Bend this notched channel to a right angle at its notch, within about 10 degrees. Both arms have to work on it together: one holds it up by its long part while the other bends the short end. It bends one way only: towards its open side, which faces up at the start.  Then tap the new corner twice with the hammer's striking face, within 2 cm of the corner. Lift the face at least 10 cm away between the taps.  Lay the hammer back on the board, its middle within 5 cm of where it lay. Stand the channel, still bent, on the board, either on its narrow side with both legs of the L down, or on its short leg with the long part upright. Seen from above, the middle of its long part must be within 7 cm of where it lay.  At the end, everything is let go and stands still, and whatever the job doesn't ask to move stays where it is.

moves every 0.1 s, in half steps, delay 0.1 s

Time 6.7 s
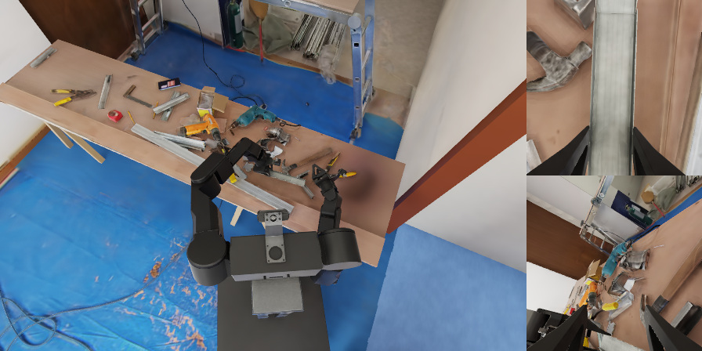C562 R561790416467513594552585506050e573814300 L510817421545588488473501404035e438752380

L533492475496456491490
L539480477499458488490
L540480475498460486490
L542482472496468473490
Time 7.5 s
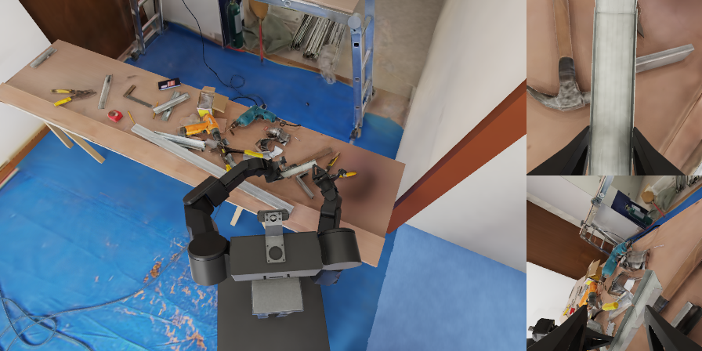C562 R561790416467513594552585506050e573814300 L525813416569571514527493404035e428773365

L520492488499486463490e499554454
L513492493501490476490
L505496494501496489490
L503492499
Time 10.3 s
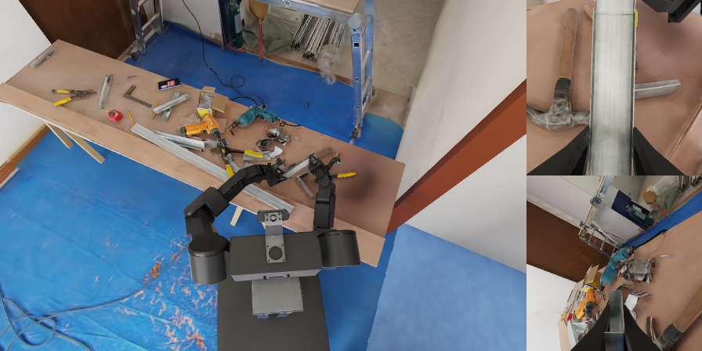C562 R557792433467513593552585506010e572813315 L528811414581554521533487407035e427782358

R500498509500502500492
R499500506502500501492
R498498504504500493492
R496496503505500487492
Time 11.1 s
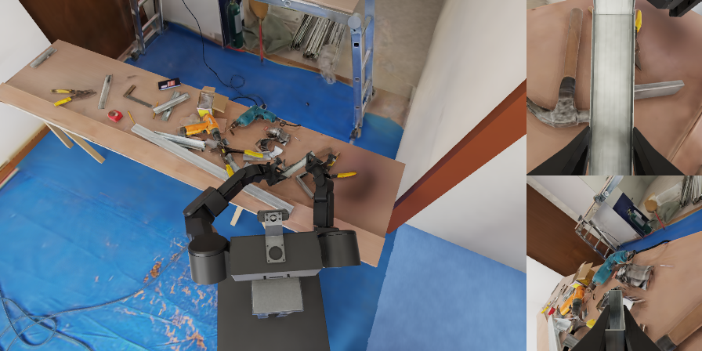C562 R553790434468512594571568516010e577812317 L527811415581554523535487407035e427782358

R491490491515494454491 L505500496
R492494489515494454491 L505502496
R490498488515494454491 L505502494
R492498489514494455491 L505502494
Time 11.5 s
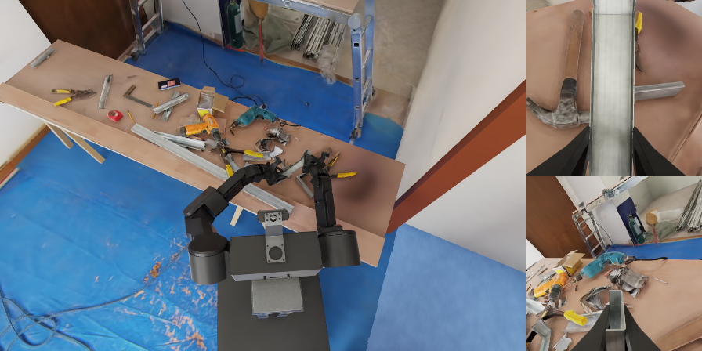C562 R549787433467512594588539526010e584810319 L527811416581553523535487407035e427782358

R493500487514494455491 L505502494
R493504487513494453491 L506502492
R493506487512496455491 L505502494
R495506488512496455491 L505502494
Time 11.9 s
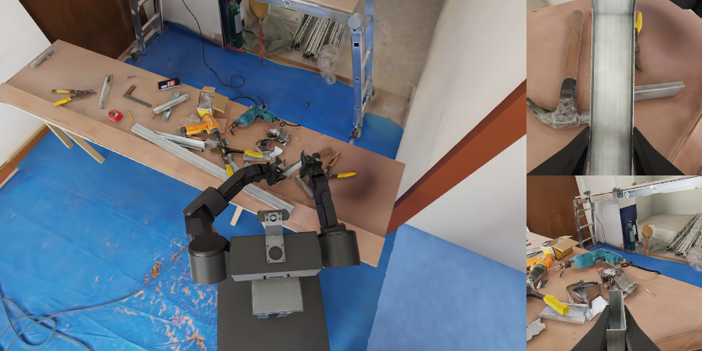C562 R546787432467511594594511532010e590808320 L527811416581553523535487407035e427782358

R494508490514494455491 L505502494
R496508491512494455491 L505502494
R496510491512496455491 L505502496
R497508494515496454491 L505500496
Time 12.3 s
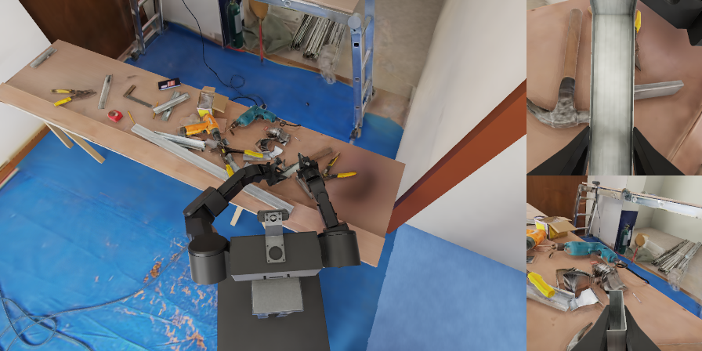C562 R542788430467512594591478535010e596806321 L527811415581554522535487407035e427782358

R497510496513496457491 L504500497
R499508497510496463491 L504500497
R504506500506498476491 L504500497
R510502503502500488491 L504500497
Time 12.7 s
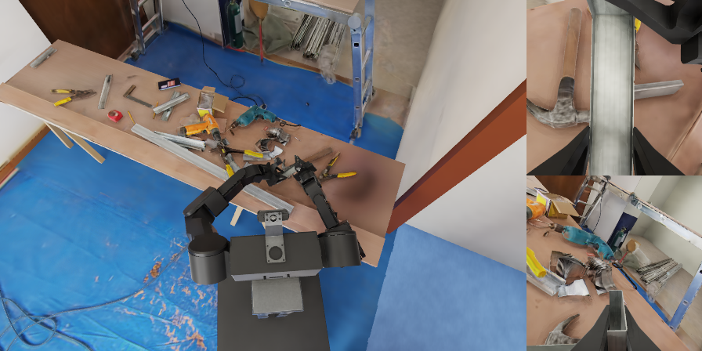C562 R539790428467512594580451535010e600803323 L527811415581554522534487407035e427782358

R512500504502500492491 L504500497
R512500504501502494491 L504500497
R514500503500502496533
R512500504500502496533
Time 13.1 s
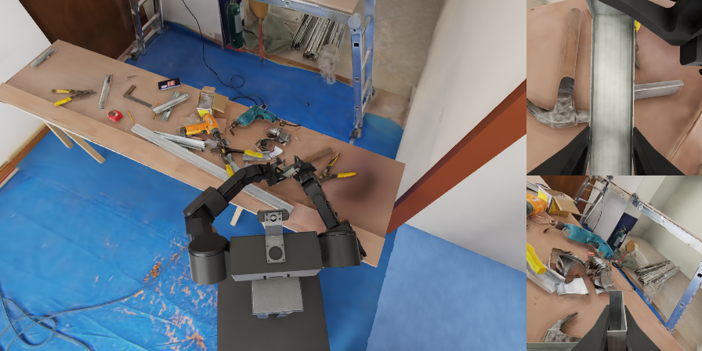C562 R539790428467512594579450534016e601803323 L528811414581554522534487407035e427782358

R512500504500500496526
R507502499499500497507 L493498510
R504504497 L491500509
R499504497 L491500509
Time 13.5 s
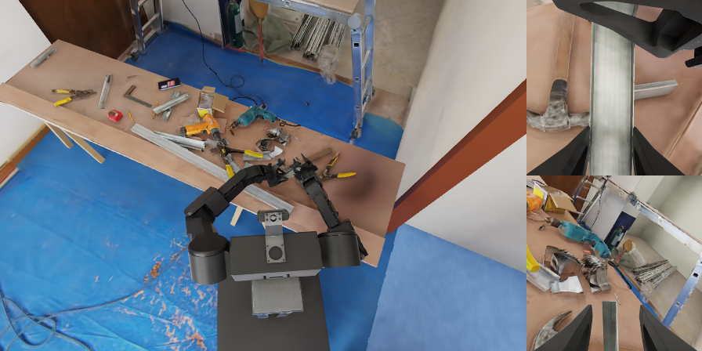C562 R541789429468512594579448533041e602802324 L529811413582554520532487406035e428782358

R499504497 L492500507
R499502497 L495500506
R499502497 L495500504
L495500504
L496500503
L496502503
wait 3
R505498487
R508496472
R519490447
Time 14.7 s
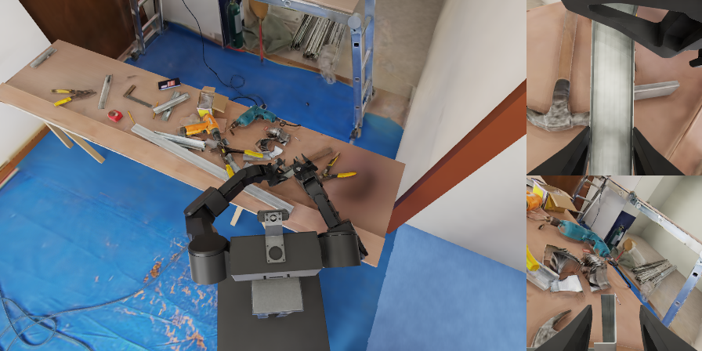C562 R542788428468512594578447533041e604801321 L529811414582554521533487407035e427782358

R524494422497496501500
R528492433490486493525 L498498499
R530484455487478486525 L496498498500498496490
R536478487486470479514 L481490493502494483490
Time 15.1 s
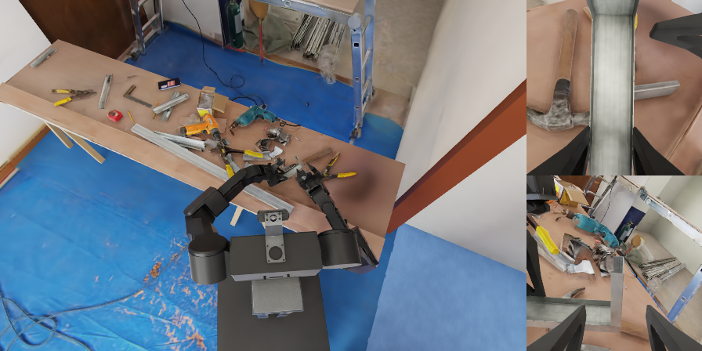C562 R547790415460523589572448545064e615795316 L528811414582553522534486407035e426783356

R537478508482464475500 L467486481505492473490
R530480533481464472500 L449480472509488462490
R525492547479468471500 L445472467512488455490
R504514554474468473500 L447472464511488456490
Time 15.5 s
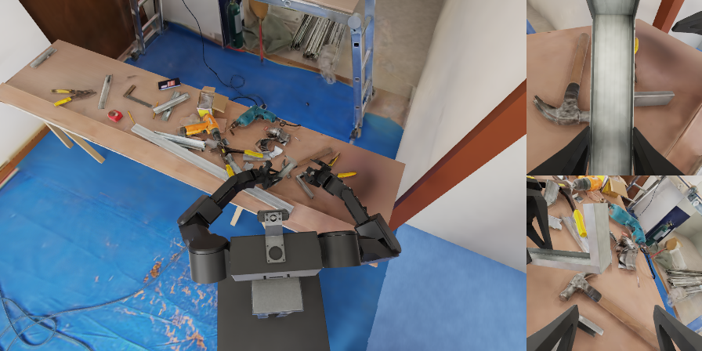C562 R551787417443544569545447571065e628778327 L519807411590528532538482409035e419788346

R495522558473466475500 L449472467510488458490
R493528566473466475500 L465474473508492468490
R495536567473468475500 L476484481506494480490
R483544563469468477500 L494484490506498489490
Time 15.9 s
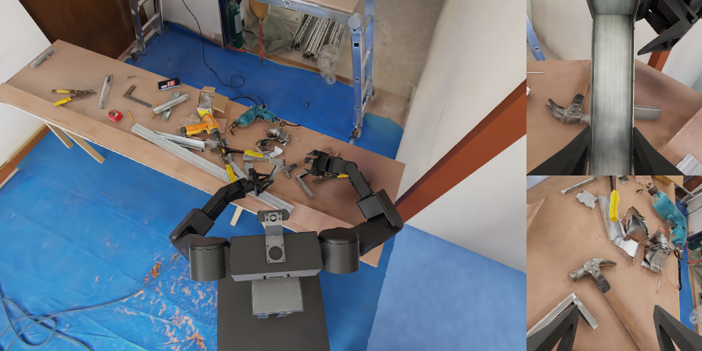C562 R550792424440566545516454587065e627768345 L510804408591506540541478411035e413791335

R472548558468468479500 L502490492
R473550556468466479500 L505490494
R480556555470466475500 L505490494
R478554547469470477500 L505492494
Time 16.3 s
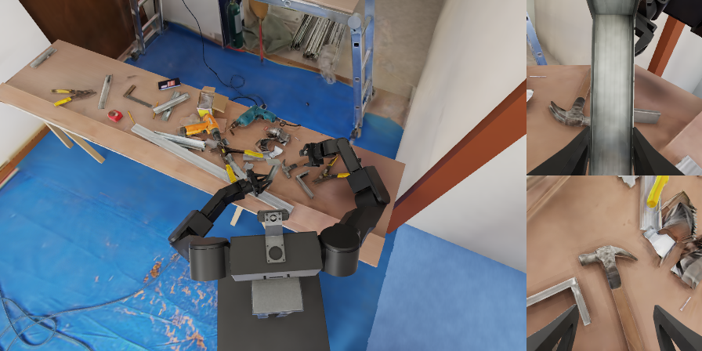C562 R549803434447584510479476595065e611755370 L509803407591503541541477412035e412792333

R472552537469468477500e379380613 L505492494
R476552528475472478500e372378596 L505496496
R498560526481474472500e350408578 L504498497
R507556517487486477500
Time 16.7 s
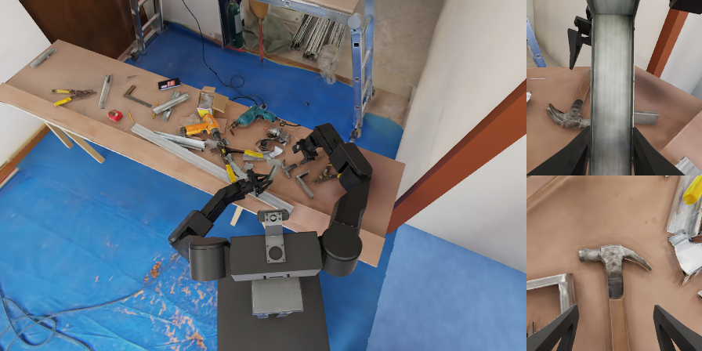C562 R544812439456588484458495590065e591740386 L510802407591503541540478411035e412792333

R504544513495496484500
R501518507
R505512503
R488502501
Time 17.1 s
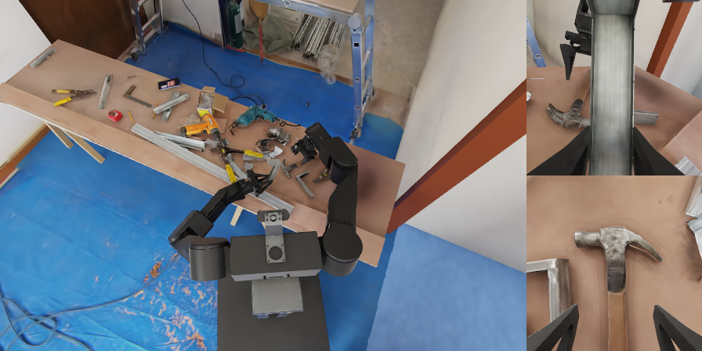C562 R546817441462591482456500590065e579737391 L510802406591503541540478411035e412792333

R488500501
R488500501
R488502501
R489502499
R491502500
